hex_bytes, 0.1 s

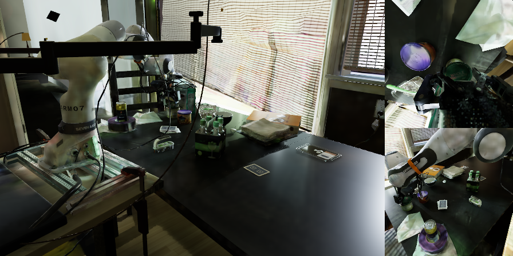R -135 467 1733, 6 100 7, -86 1 51, 85. Camera 545, 0 33 94, 100 -1 0

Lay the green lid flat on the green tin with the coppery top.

8007FC80F8037FD80878E
